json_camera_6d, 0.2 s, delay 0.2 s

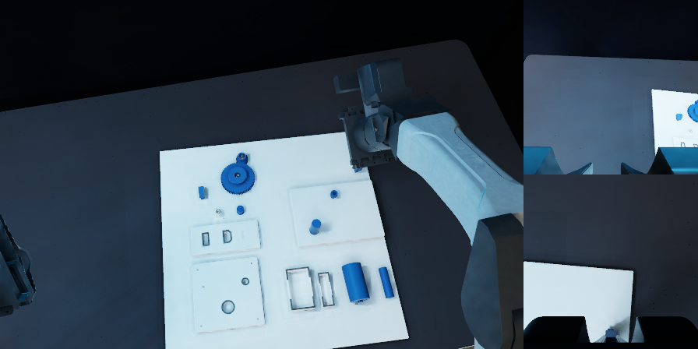R 174 -20 819, -9 1 100, 98 -19 9, 9. L -288 104 522, -19 -41 89, 97 -21 11, 31. Camera 769, 0 -42 -91
{"right": {"position": [0.174, -0.020, 0.819], "rotation": [-0.186, -0.982, -0.010, 0.978, -0.186, 0.093], "gripper": 0.009}, "left": {"position": [-0.288, 0.104, 0.522], "rotation": [-0.140, -0.887, -0.441, 0.972, -0.208, 0.110], "gripper": 0.031}}

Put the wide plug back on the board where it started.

{"right": {"position": [0.175, -0.019, 0.821], "rotation": [-0.189, -0.982, -0.008, 0.978, -0.189, 0.094], "gripper": 0.034}, "left": {"position": [-0.288, 0.104, 0.522], "rotation": [-0.140, -0.887, -0.441, 0.972, -0.208, 0.110], "gripper": 0.031}}
